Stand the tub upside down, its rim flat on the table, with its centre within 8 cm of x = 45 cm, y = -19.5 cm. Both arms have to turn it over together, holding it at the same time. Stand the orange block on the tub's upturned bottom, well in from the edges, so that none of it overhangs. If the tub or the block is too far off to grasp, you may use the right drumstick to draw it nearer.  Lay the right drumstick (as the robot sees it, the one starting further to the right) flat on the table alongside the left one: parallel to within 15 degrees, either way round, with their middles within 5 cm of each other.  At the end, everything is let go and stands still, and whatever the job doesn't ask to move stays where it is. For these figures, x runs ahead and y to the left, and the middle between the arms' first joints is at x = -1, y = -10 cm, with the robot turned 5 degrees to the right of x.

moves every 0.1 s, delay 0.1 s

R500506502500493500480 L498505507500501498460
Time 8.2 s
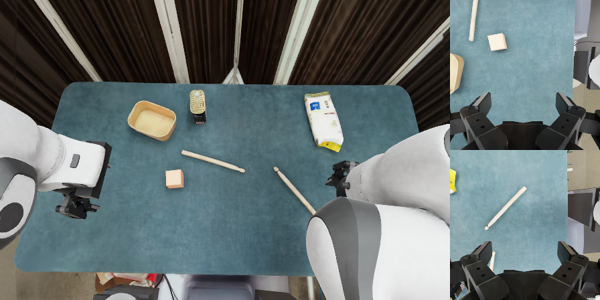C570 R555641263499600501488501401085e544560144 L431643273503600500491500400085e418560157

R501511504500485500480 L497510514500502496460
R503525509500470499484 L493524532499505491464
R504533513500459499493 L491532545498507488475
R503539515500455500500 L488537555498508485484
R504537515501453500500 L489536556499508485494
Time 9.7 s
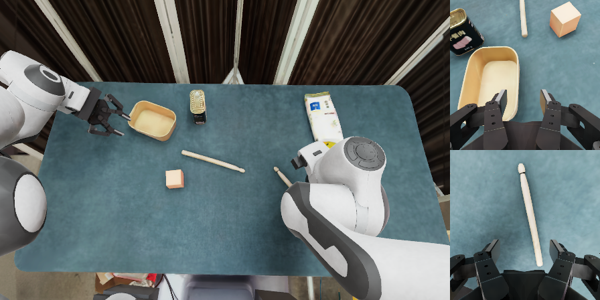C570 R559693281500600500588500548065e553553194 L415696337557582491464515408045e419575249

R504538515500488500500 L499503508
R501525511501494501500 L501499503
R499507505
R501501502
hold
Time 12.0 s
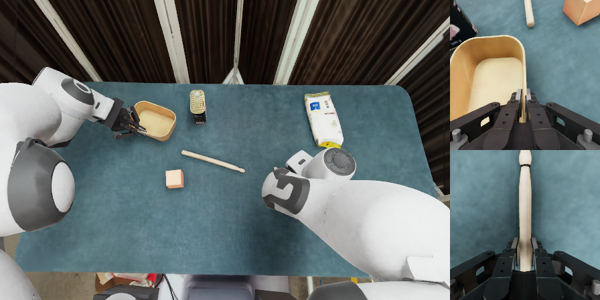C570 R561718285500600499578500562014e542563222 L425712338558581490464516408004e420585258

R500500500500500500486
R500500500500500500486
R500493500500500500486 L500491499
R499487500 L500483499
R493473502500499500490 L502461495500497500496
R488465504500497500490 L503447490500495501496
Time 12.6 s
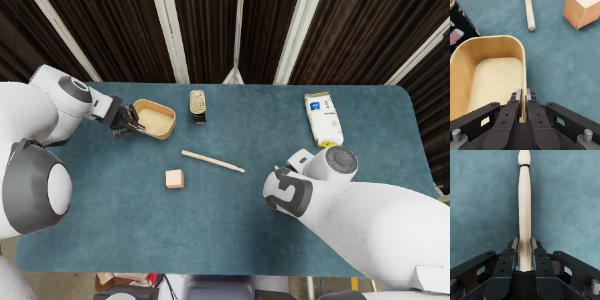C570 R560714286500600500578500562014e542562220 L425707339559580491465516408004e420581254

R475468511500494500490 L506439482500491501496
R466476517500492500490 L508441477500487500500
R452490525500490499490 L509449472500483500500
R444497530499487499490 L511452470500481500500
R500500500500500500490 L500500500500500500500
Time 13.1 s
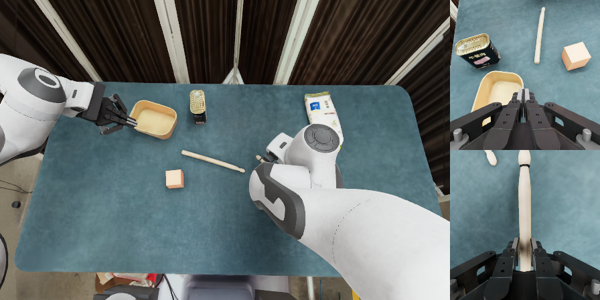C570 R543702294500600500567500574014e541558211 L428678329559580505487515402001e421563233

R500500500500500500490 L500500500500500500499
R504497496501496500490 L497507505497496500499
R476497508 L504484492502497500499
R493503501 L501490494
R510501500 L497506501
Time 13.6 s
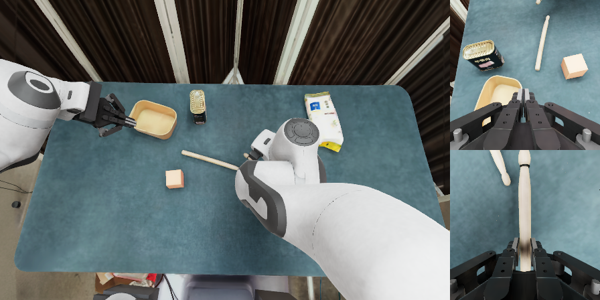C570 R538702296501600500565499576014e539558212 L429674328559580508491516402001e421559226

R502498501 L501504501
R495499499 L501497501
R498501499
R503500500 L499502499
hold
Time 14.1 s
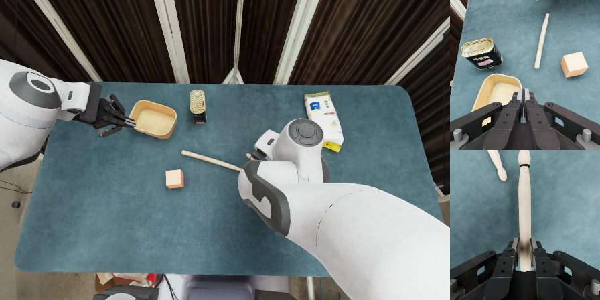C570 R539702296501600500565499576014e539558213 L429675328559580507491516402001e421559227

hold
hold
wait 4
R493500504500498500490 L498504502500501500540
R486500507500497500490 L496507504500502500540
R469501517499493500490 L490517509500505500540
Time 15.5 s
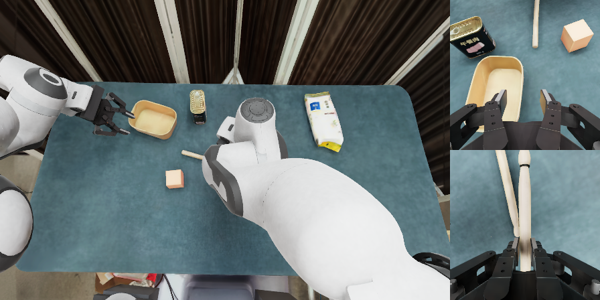C570 R513702310500600501545499589014e530565221 L420691336559581498475515404045e419571244

R454508527499490500490 L490515511500505499500
R462513523499491500490 L494509507500503499500
R478512514500494500490 L498503502
R487507510500497500490
R496501503
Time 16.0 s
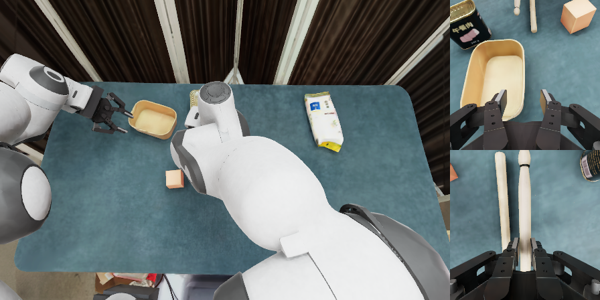C570 R493706321500600500531500595014e522574231 L416698340559581494469515406045e417579252

R499501501
hold
hold
hold
hold
hold
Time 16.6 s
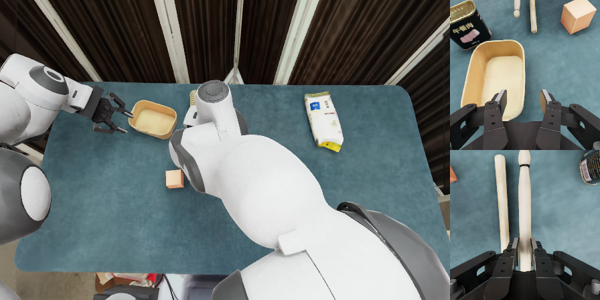C570 R492706322500600500530500595014e522575232 L416698340559581494469516406045e417579253

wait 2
R498508501 L507509500
R497515501500499500490 L513519499
R496525502 L521531499
R495528502500498500490 L523535500
R497519502 L517524501
R498509501 L509513501501501500500
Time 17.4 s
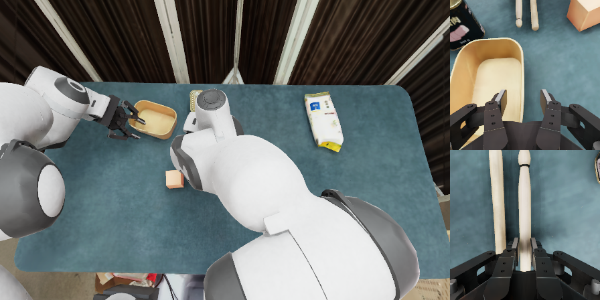C570 R490716322500600500528500596014e520579236 L425710339559581494469515406045e419582255

R500500501500500500514 L501503501500501500460
R500501499500500500514 L500501501500500500460
R500501500500500500514 L500501501500500500460
R500500500500500500506 L500501501500500500469
L500501501500500500479
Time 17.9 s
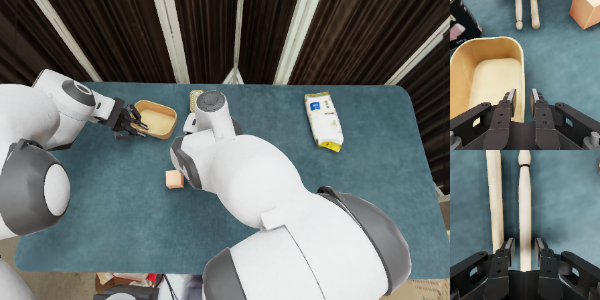C570 R490717322500600500528500596028e520581237 L426711339559581494468516406016e420583256

L500501501500500500490
hold
hold
R501490499500502500500
R501481498500504501500
R501459495500510503500 L500496500
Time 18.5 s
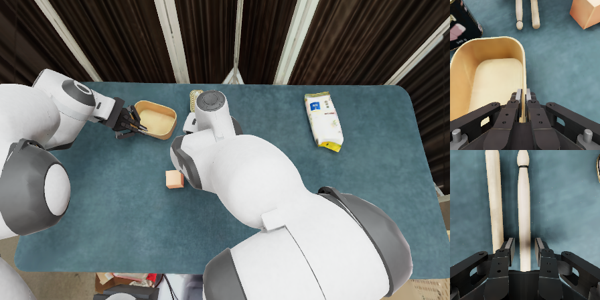C570 R490716323500600500530500596028e521579235 L426711339559581494468516406004e420583256

R502447491499515504500 L500492500
R502443487498522506500 L501478499
R502447485497528507500 L501466497
R502454483495534509540 L504454491500499500496
R502455481494538511540 L506451486499498500496
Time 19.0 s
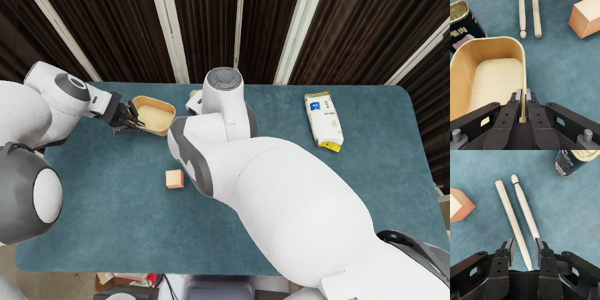C570 R490689318489599499565508576030e528566222 L426702339559581494469516406004e420578252

R502458482493534515540 L512448477499496501496
R502461482492530519540 L515447472500495501496
R501467485491524525536 L521450463501494501496
R499470487492518528528 L523455458500493501496
R498475489494512533519 L525457455500493501496
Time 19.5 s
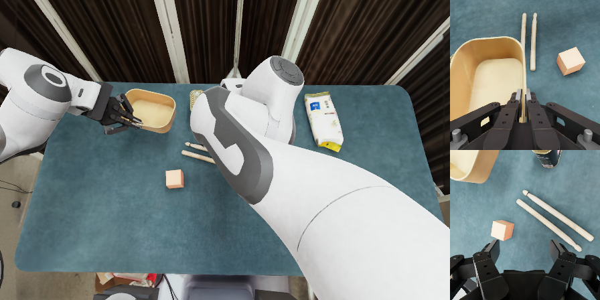C570 R491668311455589499586543526070e538557209 L434676327559581499477516404004e421561229

R498478490496508536510 L525457455500493500496
R499480492496505539500 L525457454500492500496
R500480492496503540500 L525458454500492500496
R499480494495503540500 L525460457501493501496
R499480494495503539500 L523462460500494501496
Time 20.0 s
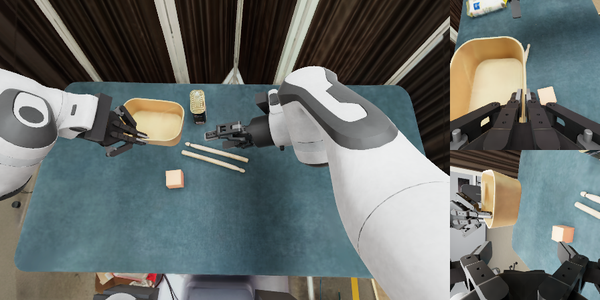C570 R491655306409541500540591510085e545558211 L448653305559581507490515402004e418552194

R499479494495501538500 L518470468500494500496
R500479494495500538500 L514477474500495500496
R501485497497500528500 L507487483
R500491499498501518500 L505492488
R498492500499500507500 L501496494
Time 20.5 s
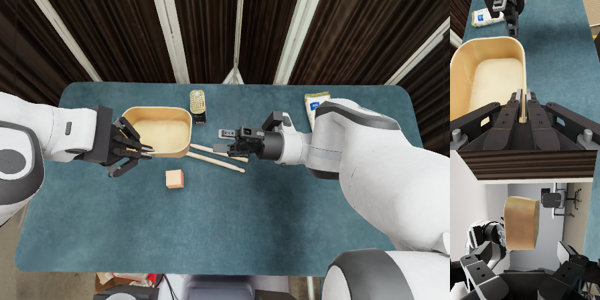C570 R491647303402480501480598501085e548567228 L456640292558581512498516401004e416554170

R499495500 L500499496
L500500498
L500500498
hold
hold
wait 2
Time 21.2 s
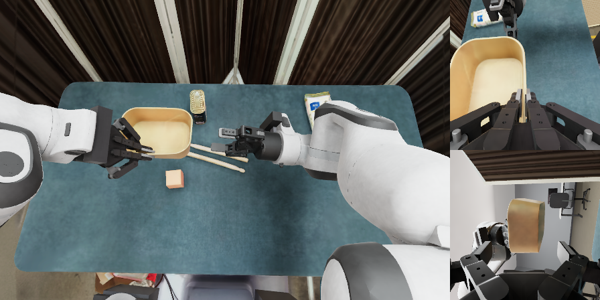C570 R491645303403476501476597500085e549568229 L456639291558581512498516401004e416555169

hold
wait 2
R495498500
R490496501
R480493502
R474491503500500498500
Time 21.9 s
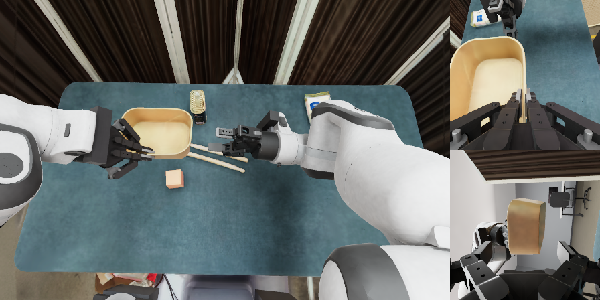C570 R488644303403475501475597500085e548567229 L456639291558581512498516401004e416555169

R474492502
R478493502
R488497501
R493499500
R498498500500501500460
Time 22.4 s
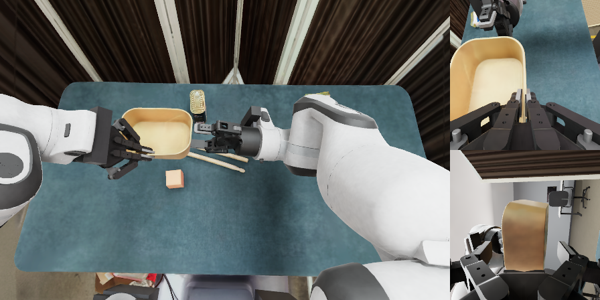C570 R477641304403477500477597500085e545566227 L456639291558581512498516401004e416555169

R499498500500501500460
R500499500500501500460
R500500500500501500460
R500500500500501500460
R500500500500501500460
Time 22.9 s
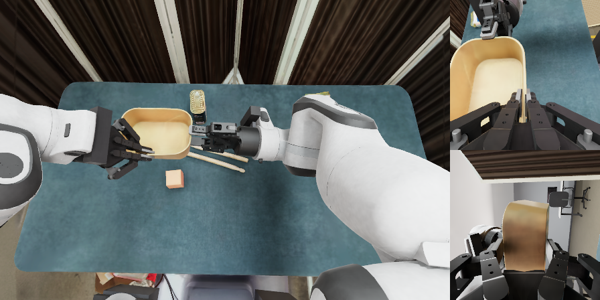C570 R477641304403477500477597500055e544566226 L456639291558581512498516401004e416555169

R500500500500501500460
R500500500500500500460
hold
R500499500498500500490 L501498500498499500496
R501498500496500500490 L501496500496499500496
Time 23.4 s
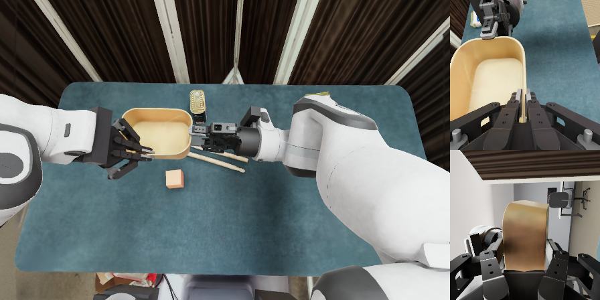C570 R477641304403477501477597500055e545565226 L456639291558581511498515401004e417555170

R503495501490500500490 L503491502490500500496
R505494502486500500490 L505488504486501500496
R508491503480501500490 L507483507480502500496
R509490502476501500490 L508481506476501500496
R510488502472501500490 L509477509472501500496
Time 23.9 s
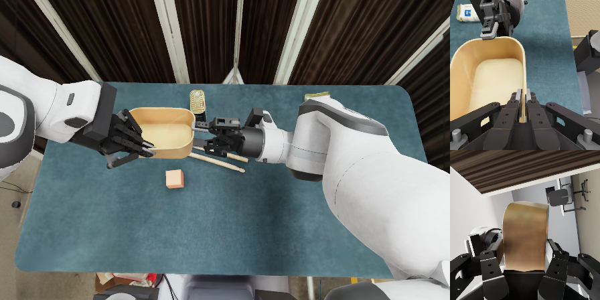C570 R479638304403478506477594475055e545563222 L458634292558581492500490400004e418553181

R510487503471501500490 L510476511470501500496
R511486504470501501490 L510477513469502500496
R511486504470501501490 L510478513469501499496
R511486504470501501490 L511479514470501499496
R511485504470501500490 L510479514470501499496
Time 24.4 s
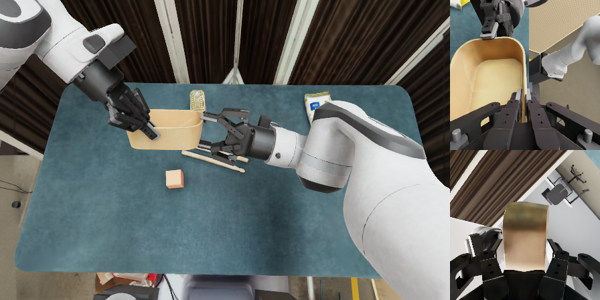C570 R484633305403484517477567430055e547557210 L464622297558565451500440420004e423555214

R511485505470501500490 L510481515470502499496
R511486505470501500490 L511483516470501499496
R511487505470501501490 L511484516469501500496
R512486505470501501490 L511485516469501499496
R512486506470501500490 L511487516470502499496
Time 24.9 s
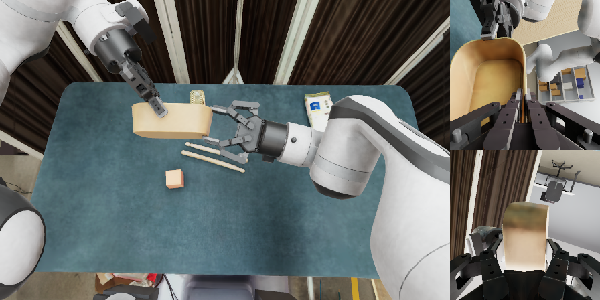C570 R489626305403496523477520405055e548553198 L469613305558528424500406465004e425571244

R512486506470501500490 L511489516470501499496
R512487506470501500490 L511490515470501499496
R512487506470501500490 L511491514470501499496
R512488506470501500490 L511493514470501499496
R512488506470501500490 L511494513470501499496
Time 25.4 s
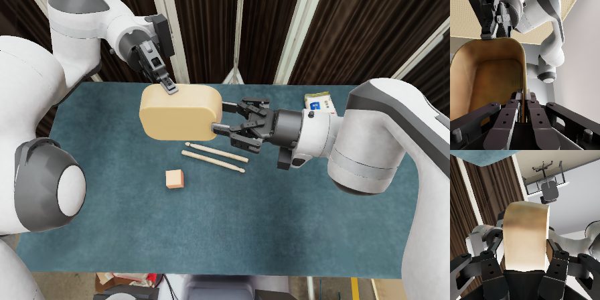C570 R495620306403508522476467409055e549552190 L474609314558483420499402520004e423588260

R511489505469500500490 L511495511470500498496
R511489504469500500490 L510496510470500498496
R512489504470500500490 L511497508470500499496
R512490504470500500490 L511497507470500499496
R512490504469500500490 L511498506470499499496
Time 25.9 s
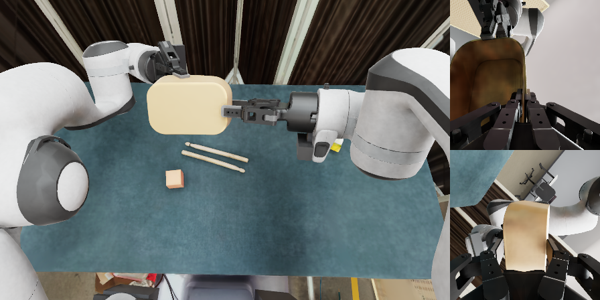C570 R500613307403518515476423441055e550552189 L480608320558443441499428569004e421591262

R512490504469500500490 L510498505470499499496
R511492504472500500490 L510499503472499499496
R510493503474500500490 L509499502474499499496
R508495503479499499490 L507498501479499500496
R507496502483499499490 L505498500484499499496
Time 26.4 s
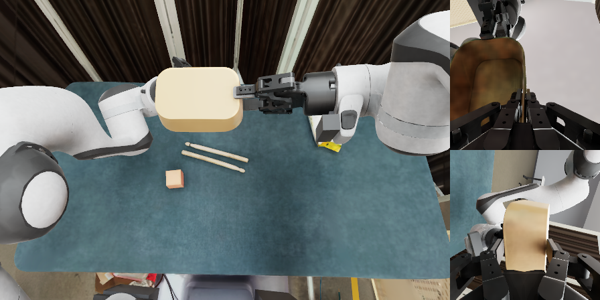C570 R505607308403522505477404485055e550552193 L484609322558422476499471596004e420584257

R505499502488500499490 L504498500490499500496
R504503501492500499490 L503499500494499500496
R502504501496500499490
R501504501
R502505501
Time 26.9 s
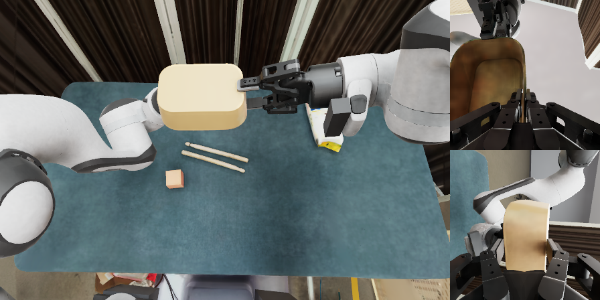C570 R506605308403523501477403499055e551553196 L486608322558419488498484599004e420579253

R502505501
R501505501
R501505501
R501505501
R501505500
R501506500 L500500500500500500540
R501506500 L500500500500500500540
R500504500 L500501500499501500537
R499496500 L500505501499500500528
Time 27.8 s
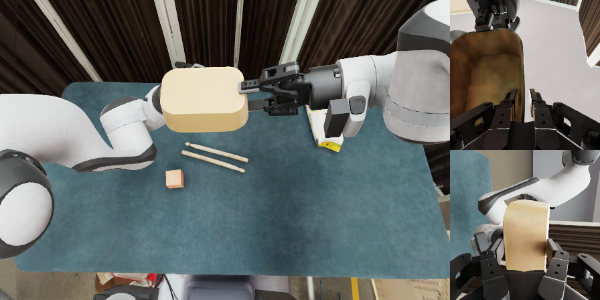C570 R507608309403524501476403501055e551553196 L486607322557419488498484599022e420579253

R500496500 L495510501500499500518
L491514501501499501509
R506500499 L484523501504497504500
R512499499 L480530500507495507500
R523504498 L481531496512492511500
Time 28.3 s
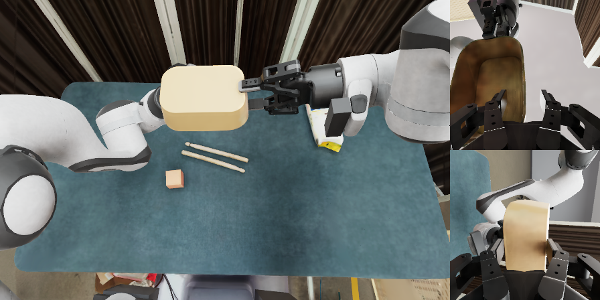C570 R508606309403524501476403500055e551553197 L481614323561422488494481598045e418581255

R529509496 L484528494516489514500
R528522493500499498490 L490524491522487518540
R524531491 L492522488525486521540
R513544487500500497490 L492521486528487522536
R509553485500500497490 L491521486530488522527
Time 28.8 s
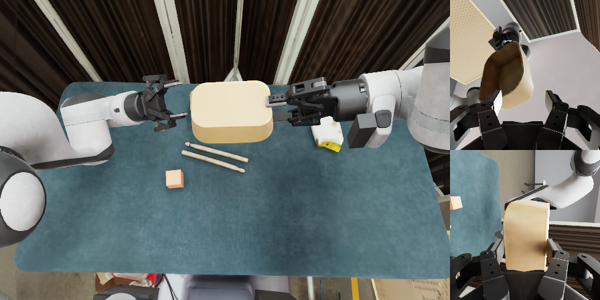C570 R521616305403526500474403501055e553554199 L474628320584450481484443580063e416578251

R504561482500500496490 L491522485531491522517
R502562483501500496490 L492522486531494521508
R502563483501500495490 L492522486532497521500
R502563482500500495490 L491523487533499521500
R501562482500500496490 L490522486532502521500
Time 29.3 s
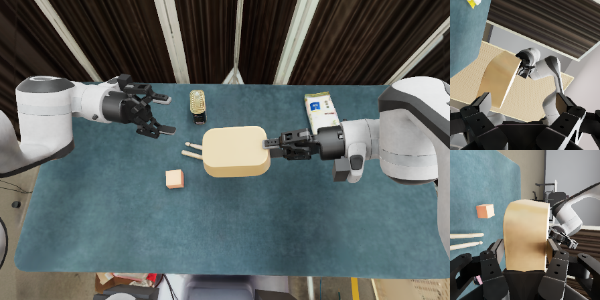C570 R523648296406533501467406501055e554556205 L469639313598500478507405531085e418565237

R501564482500500496490 L489522485532504521500
R501564485501500496490 L489523486531508521500
R501563488501500497490 L489523487530510521500
R500559490500500498490 L489522488529513521500
R500557492500500498490 L489522487529515522500
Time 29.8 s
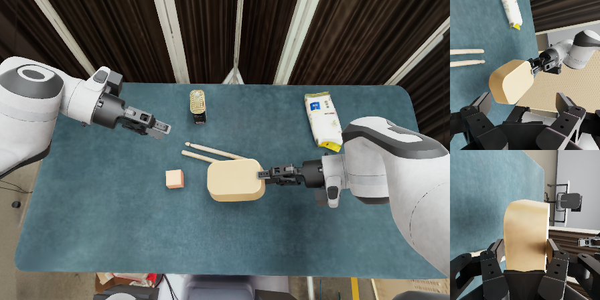C570 R524682287408539501461408501055e555561218 L463650307585549480542414470085e420556219

R500547497 L488521487526517522500
R500540500 L488522487525519522500
R501529501 L487522488522522523500
R501523501 L487522488520522524500
R500512502 L487520488518524524500
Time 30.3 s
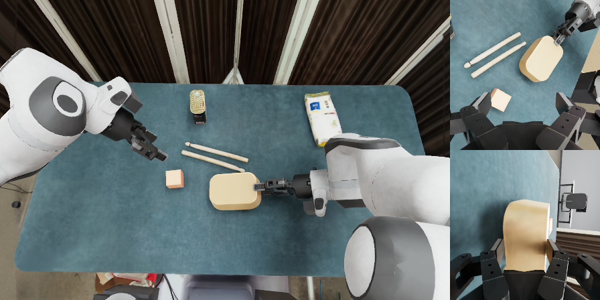C570 R524704285409540501460409502055e557572233 L457660301550586487548460422085e423552203

R499507502 L486521488516525524500
R500503501 L489526490512522522500
R500502500 L493530492510520519500
L498540494506515515500
L502546496505512512500
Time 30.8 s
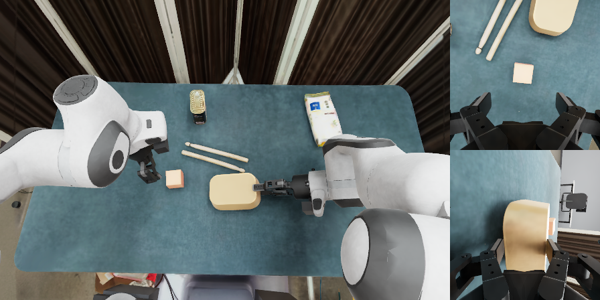C570 R524706285408540501460408502055e557574235 L452674296510599497518495402085e425552199

L508554500503507507500
L512557501502503503500
L510545501
L507531502
L503510502
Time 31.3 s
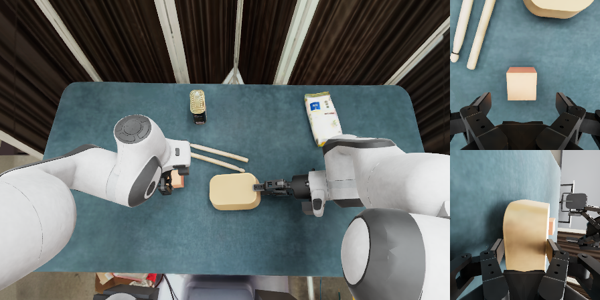C570 R524706285408540501460408501055e557574236 L456699295501600500508500400085e430555216

L501502501
hold
hold
hold
hold
hold
